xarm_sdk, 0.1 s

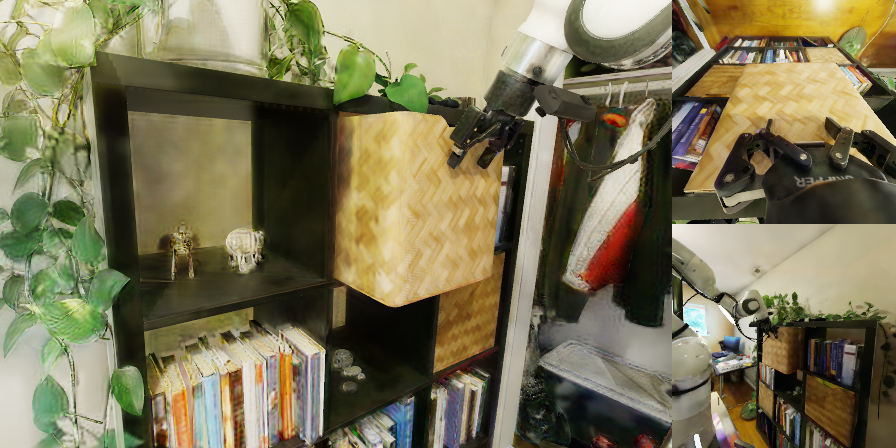R 452 100 240, 50 -2 -87, 2 100 0, 89. Camera 75 690 257, 77 -60 -19, -61 -79 3
arm.set_servo_cartesian([452.3, 100.2, 240.2, -179.7, 30.1, 178.7])
arm.set_gripper_position(848)

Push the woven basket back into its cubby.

arm.set_servo_cartesian([497.2, 97.6, 237.9, -179.4, 31.9, 179.4])
arm.set_gripper_position(849)
